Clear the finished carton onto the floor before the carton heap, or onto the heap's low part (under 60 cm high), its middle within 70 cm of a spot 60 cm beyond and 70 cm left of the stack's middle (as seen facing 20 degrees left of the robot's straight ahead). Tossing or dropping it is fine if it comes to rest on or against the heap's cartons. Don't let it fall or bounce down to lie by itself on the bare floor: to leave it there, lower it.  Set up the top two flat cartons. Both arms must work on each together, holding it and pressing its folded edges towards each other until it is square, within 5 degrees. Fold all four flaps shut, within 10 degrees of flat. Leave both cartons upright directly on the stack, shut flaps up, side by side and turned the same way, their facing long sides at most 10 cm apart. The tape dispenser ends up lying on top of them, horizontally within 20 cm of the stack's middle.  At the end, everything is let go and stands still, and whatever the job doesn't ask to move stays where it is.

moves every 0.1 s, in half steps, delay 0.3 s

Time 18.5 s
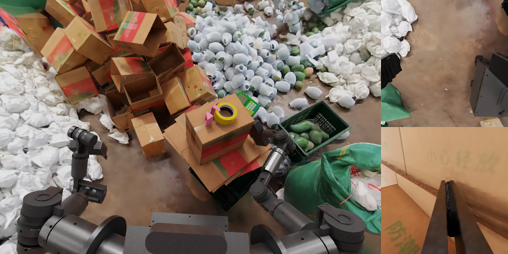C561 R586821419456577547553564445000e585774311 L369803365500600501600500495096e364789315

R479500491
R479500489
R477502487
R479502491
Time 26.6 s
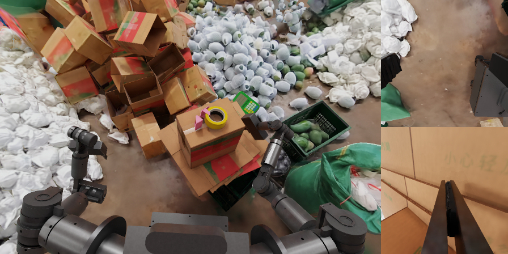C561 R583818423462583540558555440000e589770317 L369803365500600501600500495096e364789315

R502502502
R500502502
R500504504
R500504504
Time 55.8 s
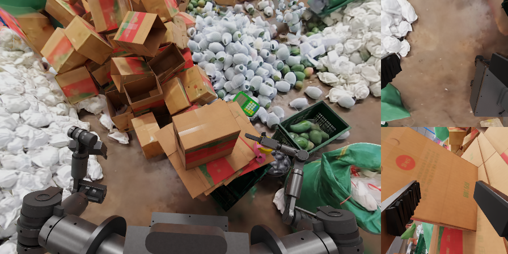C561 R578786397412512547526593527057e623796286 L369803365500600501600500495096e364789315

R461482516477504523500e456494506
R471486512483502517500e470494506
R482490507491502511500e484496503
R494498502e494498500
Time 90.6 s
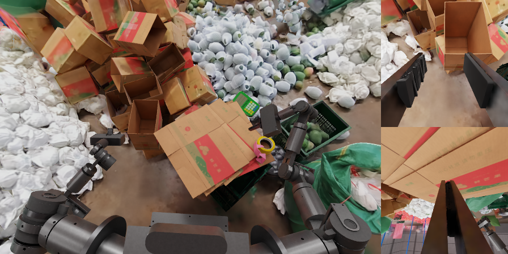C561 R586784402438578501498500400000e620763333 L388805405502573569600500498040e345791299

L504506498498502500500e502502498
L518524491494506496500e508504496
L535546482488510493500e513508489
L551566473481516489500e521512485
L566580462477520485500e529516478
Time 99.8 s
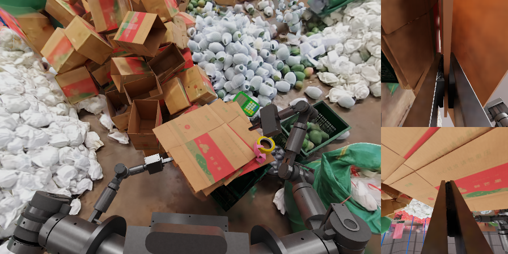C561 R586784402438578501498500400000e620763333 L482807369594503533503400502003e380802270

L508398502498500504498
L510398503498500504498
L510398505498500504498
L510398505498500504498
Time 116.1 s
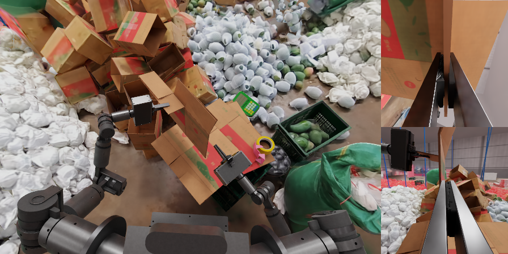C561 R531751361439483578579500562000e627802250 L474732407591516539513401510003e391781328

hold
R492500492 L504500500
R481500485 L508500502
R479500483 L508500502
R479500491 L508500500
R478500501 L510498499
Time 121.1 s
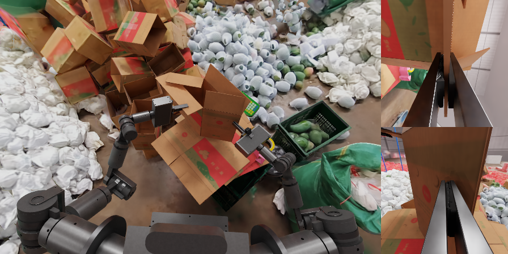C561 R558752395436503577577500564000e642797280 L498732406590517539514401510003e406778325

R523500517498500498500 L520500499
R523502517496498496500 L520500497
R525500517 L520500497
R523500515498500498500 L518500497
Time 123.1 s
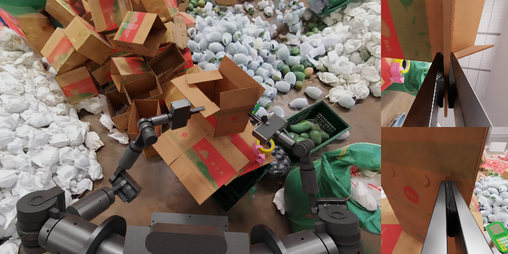C561 R581754411436517575576500565000e658787293 L519734404590517540514402511003e414774325

R523502515 L526502497e496494508
R523502515 L524504497
R523504515500498498500 L526502497
R523504515 L528502496
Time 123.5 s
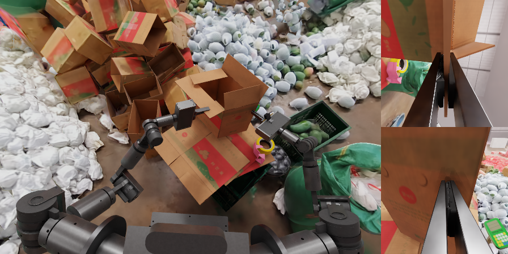C561 R586755414436520574576500565000e660785295 L525735403590517540514402511003e416773325

R523502515 L528504496500498500498e500494506
R519502513 L524502497e495494510
R517504513 L522504499
R519504513 L524504497
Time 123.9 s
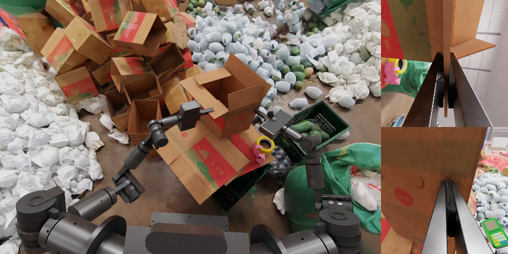C561 R591756418436520574575500566000e662784297 L532736402590517541513402511003e418772325

R521504513 L526504497
R521504513 L526504497e500492508
R517504511 L522504497e495492512
R515504509 L518506499
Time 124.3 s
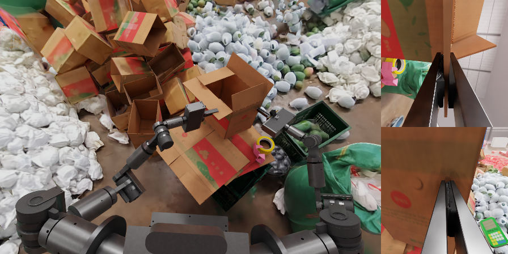C561 R594757420436520574575500566000e663783297 L536737402590517541514402511003e419770326

R514504507 L520504499
R514504507 L520502497
R512504507 L516502497
R512504507 L514504497e493494512
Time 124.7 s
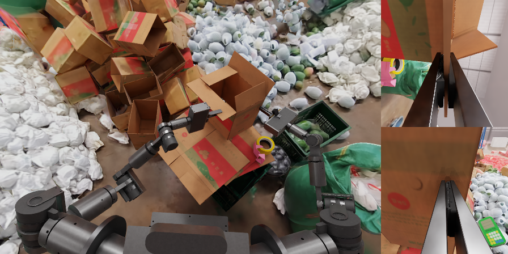C561 R598758422436520574575500566000e663782298 L541738401590517541514402511003e420769327

R510502505 L514504497e489492515
R508502506 L512504501
R508502504 L510502499
R508502502 L510500497
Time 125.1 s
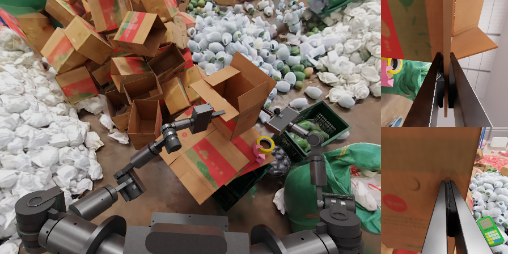C561 R600759424436521574575500566000e664782298 L544739401590517541513402511003e421768327

R508504504 L510502499
R508502504 L508502500e491494513
R506502502 L508500498e487494515
R506502502 L506502500
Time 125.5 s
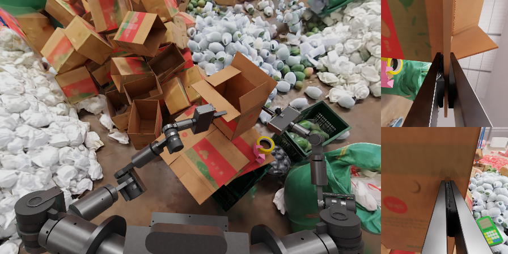C561 R602760424436520574575500566000e664782298 L546740401590517541513402511003e421767328

R506502502 L506502500
R504502502 L504500500
R504500502 L504500500
R504500502 L506500500e491494511
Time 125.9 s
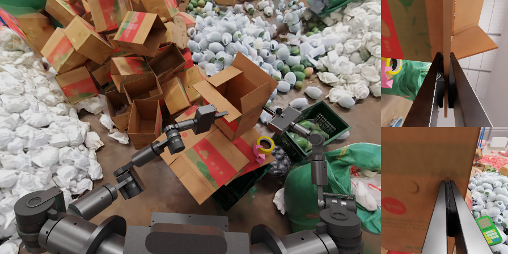C561 R603760425436520574575500566000e664782298 L548740401590517541513402511003e420765330

R504502500 L506500500e489494513
R504502500 L502502500
R504500502 L504500500
R504500502 L504500500
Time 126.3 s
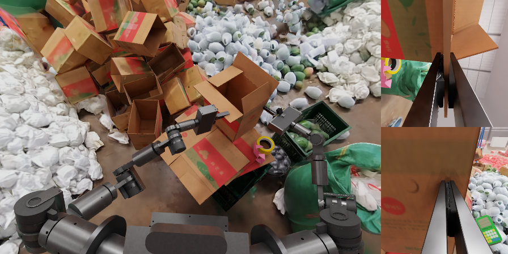C561 R604761425436520574575500566000e664782298 L549740400590517541513402511003e420765331

L504500498
R504502502 L506500500
R504502502 L506502500e493494510
R504500502 L504500498e489494513
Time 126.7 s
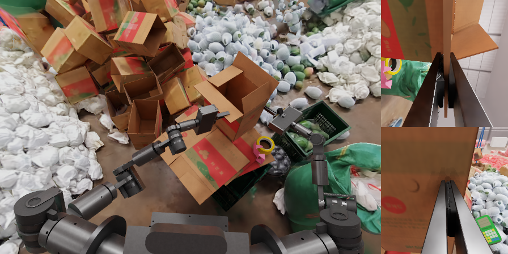C561 R605761425436520574575500566000e665782298 L550741400590517541513402511003e420764331

hold
hold
hold
hold
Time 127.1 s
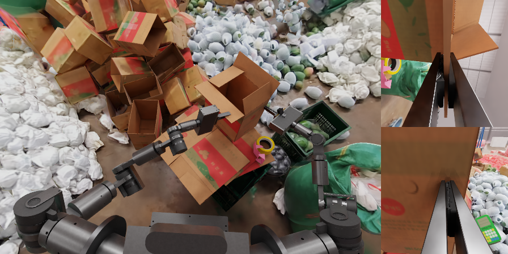C561 R605761426436520574575500566000e665782298 L551741400590517541513402511003e419763332

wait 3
R498502500 L500502500
R498504502 L500504500
R498504502 L500506500
R498504502 L500506500
R498504502 L500504500
R496504500 L500504500
R496504502 L500504500
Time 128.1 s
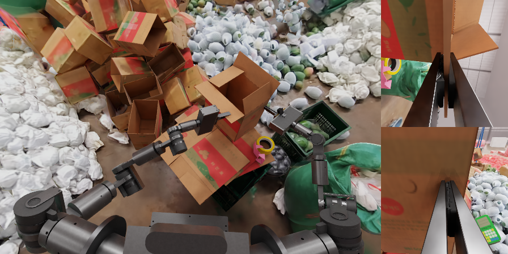C561 R606762426436520574575499566000e664782298 L551741400590517541513401511003e419764332

R498504502 L500504500
R498504500 L500504500e490498509
R498504502 L500504500e489496511
R498504502 L500504502
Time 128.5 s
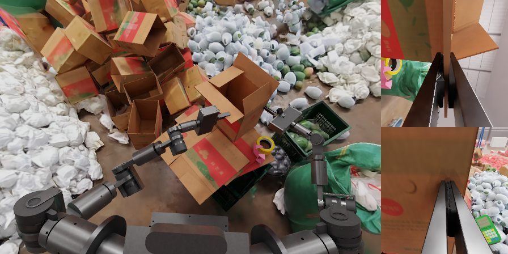C561 R605762426436520574575499566000e664782298 L551742400590517541513401511003e418764332

R496504502 L500504500
R496506502 L500504500
R498506500 L500506500
R498504500 L500506500
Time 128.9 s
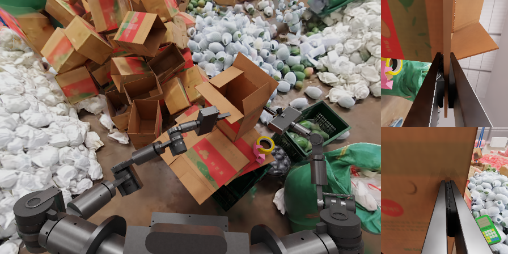C561 R605763427436520574575499566000e663782298 L551743400590517541513401511003e417763333

R498504502
R498504502 L500504500
R498504500 L500506500
R498504500 L500506500
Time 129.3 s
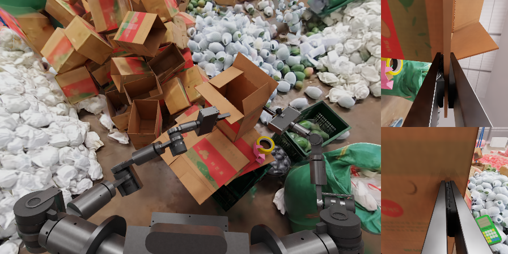C561 R605764427436520574575499566000e663782298 L551744400590517541513401511003e417764333

R498504500 L500504500e490498509
R498506498 L500504500e490498509
R500506498 L498504500
R500504500 L500504500
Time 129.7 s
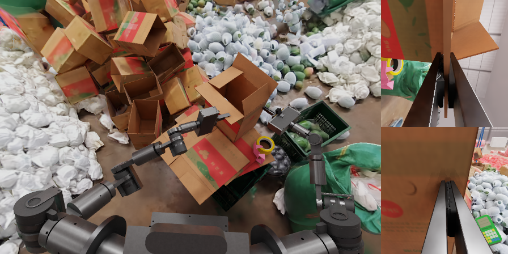C561 R604765427436520574575499566000e663783298 L551745400590517541513402511003e417764333

R498504500 L500504500
R498504500 L500504500
R500504500 L500506500
R500506500 L500506500
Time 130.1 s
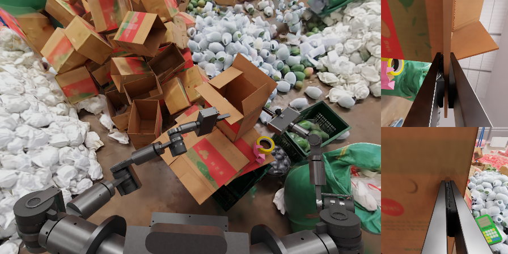C561 R604766427436520574575499566000e663783297 L551745400590517541513401511003e416764334

R500504500 L500506500
L500500500
L500500500
hold
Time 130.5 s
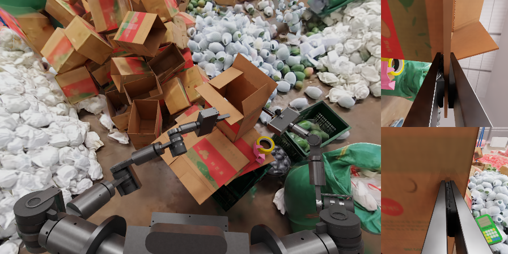C561 R604767427436520574575499566000e663783297 L551746400590516541513401510003e416764334

hold
R501462484504494504500
R504426468509488510500
R476426463508490508500
R446436461506494506500
R436438459504494506500
R436438459504492506500
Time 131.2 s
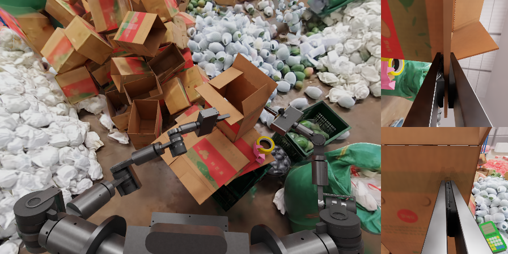C561 R602754421430514571571500570000e664782297 L551746400590517541513401510003e416764334

R436436459506492506500
R436438459506494506500
R443454479502494502500
R450470499498496498500
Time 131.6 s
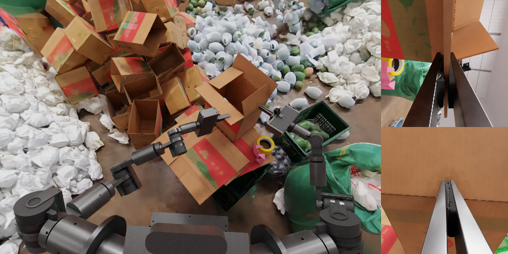C561 R588740412426508567567500574000e661782299 L551746400590517541513401510003e416764334

R466484510496498496500
R479498517496498494500
R483502521496500492500
R485502517496500494500
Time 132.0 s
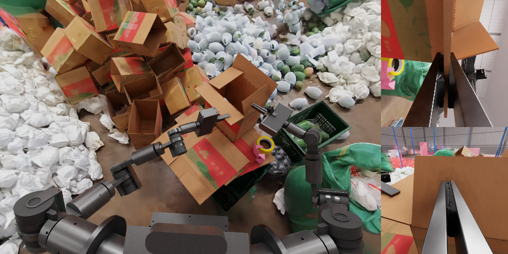C561 R577733410424509565565500576000e657781305 L551746400590517541513401511003e416764334

R487504517494498494500
R485510519492498492500
R485510519493500490500
R487510515496500492500
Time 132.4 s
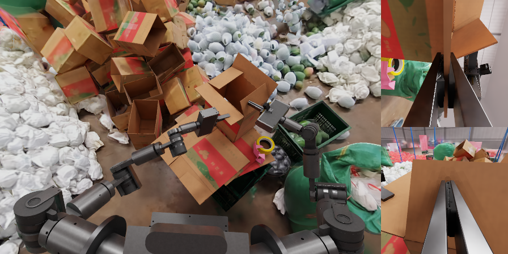C561 R574735414424516563564500577000e655778311 L551746400590516541513401511003e416764334

R489512513494498494500
R487518513492498492500
R487518515493500490500
R491514513496500492500
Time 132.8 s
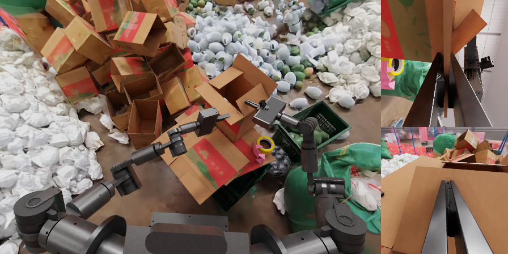C561 R571738418425524562564500577000e652774317 L551746400590516541513401511003e416764334

R492516508494498494500
R490522509492498492500
R491524511494500492500
R492520508496500492500
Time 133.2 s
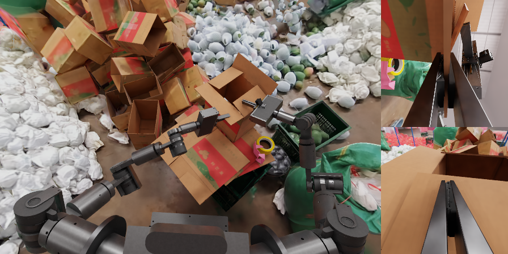C561 R569742420426532560563500578000e651772321 L551746400590516541513401511003e416764334

R496508502
hold
R495498510500502502500
R491494521500506502500
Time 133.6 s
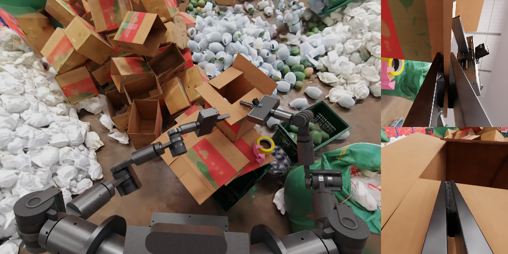C561 R568746422428537558563499578000e649770323 L551746400590516541513401511003e416764334

R487492523500508500500
R487490523500506502500
R487490523500506502500
R487492523502508500500
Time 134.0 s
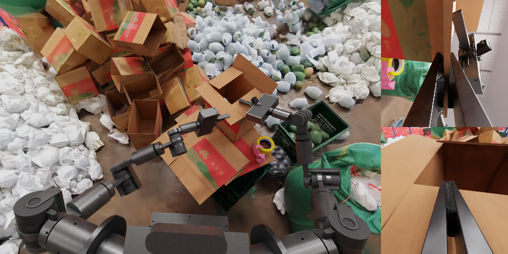C561 R566745426430537561566500575000e647770324 L551746400590516541513401511003e416764334

R487490521502506502500e468500508
R491494515500504502500e470502506
R489494515500504500500
R487494521500504500500
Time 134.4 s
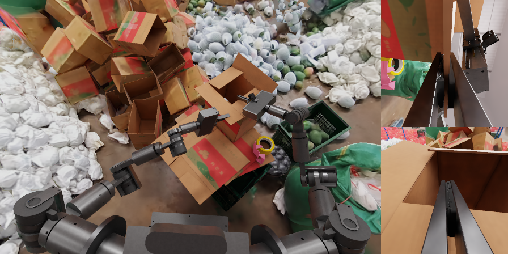C561 R563742431433535565570500572000e642768327 L551746400590516541513401511003e416764334

R485492523500504502500
R485492523500506502500
R485492521
R485492521500504500500
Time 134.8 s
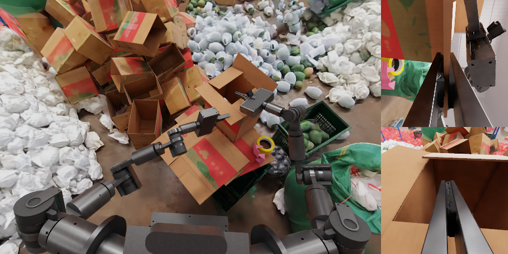C561 R561741435435535567572500569000e637767329 L551746400590516541513401511003e416764334

R485492523502506500500e462498506
R489496515e466502502
R487498513
R485498519
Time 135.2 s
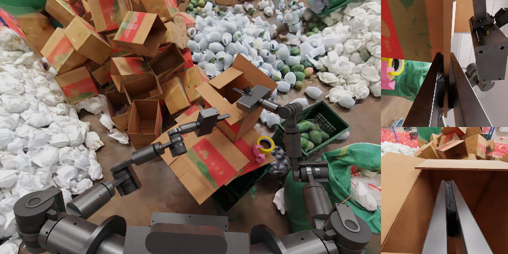C561 R558739440438534571575499566000e633766331 L551746400590516541513401511003e416764334

R483496521
R483496521
R481498519e466492508
R481498519e464492506
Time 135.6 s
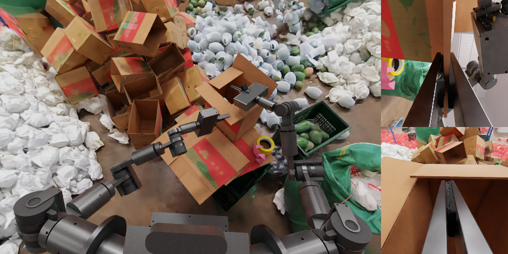C561 R555739444438534570575500566000e627764333 L551746400590516541513401511003e416764334

R481496519
R487496515
R487500515
R485504519
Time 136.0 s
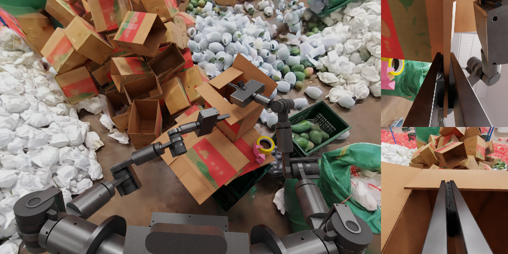C561 R551739449438534570575500566000e622762335 L551746400590516541513401511003e416764334

R483504521e468492504
R481504521e466492504
R479502519
R489502513
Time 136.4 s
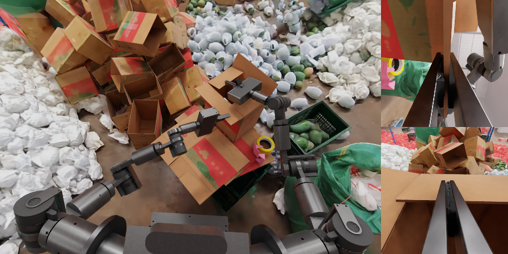C561 R548740453438534571575499566000e618760336 L551746400590516541513401511003e416764334

R492512506
R492522508
R494520508
R500520500e483512489
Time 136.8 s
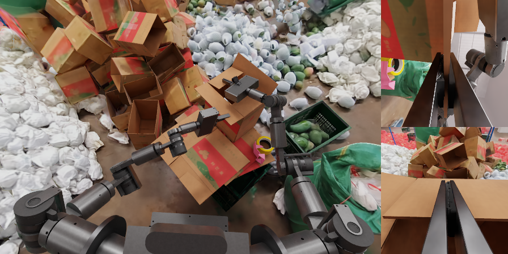C561 R546741456438534571575500566000e614758337 L551746400590516541513401511003e416764334

R504522494e485518485
R500512496
R500504498
R527472477504498504500
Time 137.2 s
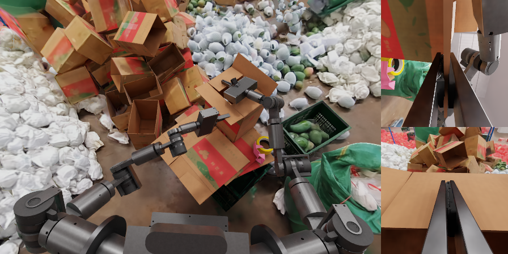C561 R545745456438534571575500566000e613760335 L551746400590516541513401511003e416764334

R552442455506496508500
R562436453506494508500
R562434453508494508500
R562434455508496508500
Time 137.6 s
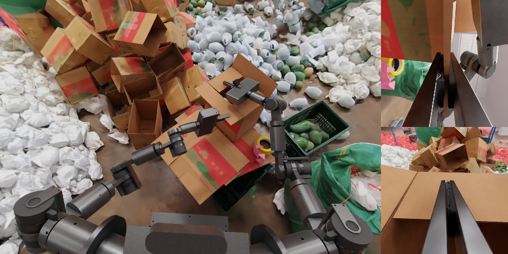C561 R550739451436530570574500568000e616763334 L551746400590516541513401511003e416764334

R562436453508494508500
R562434453508494508500
R562434453508494508500
R537464474504498504500
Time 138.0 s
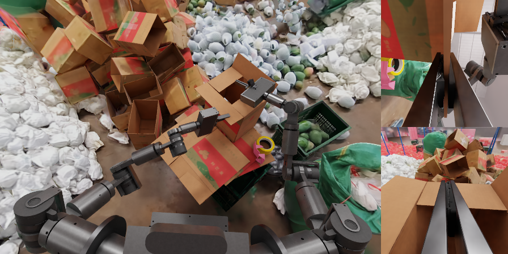C561 R564724440430522568570500572000e625765332 L551746400590516541513401511003e416764334

R510494497e494500500
Re490500501
hold
hold
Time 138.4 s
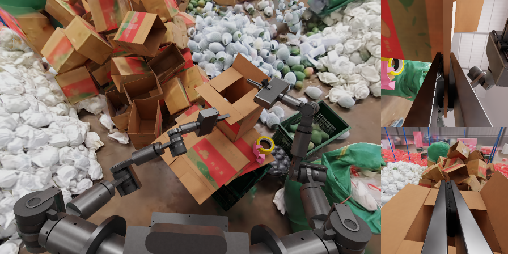C561 R572716434428518567568500573000e630765331 L551746400590516541513401511003e416764334

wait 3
R514502507e500498500
R549502525502502502500e504494502
R590504541504504504500e508492504
R621510547504504506500e512488505
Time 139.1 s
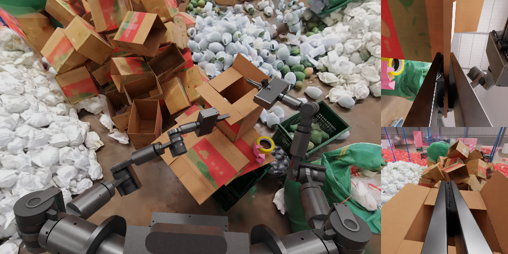C561 R573716434428518567568500573000e630764332 L551746400590516541513401511003e416764334

R631516545507504510500e514488505
R624520537509504510500e516488503
R608520526509502510500e516488505
R581516516507500510500e512490503
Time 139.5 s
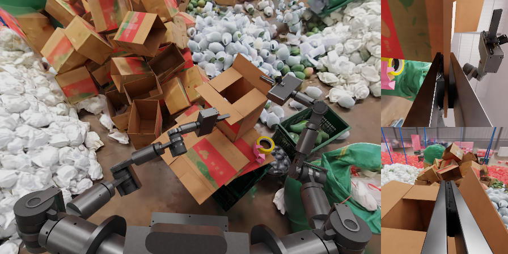C561 R597718444429511570570499571000e632762333 L551746400590516541513401511003e416764334

R546510507504500506500e506494502
R518502503e502498500
hold
hold
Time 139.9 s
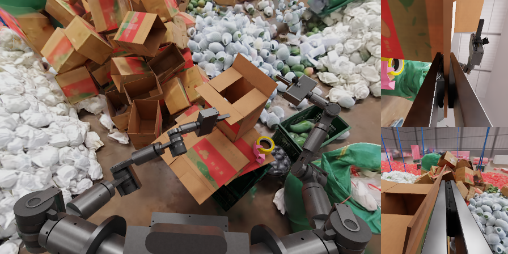C561 R615722448429504571571500571000e634760333 L551746400590516541513401511003e416764334

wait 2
R494510504 L500498500502500500540
R488520507 L500496500502500500540
R488524507 L502496500500500500535
R492518504 L502496500500500500518
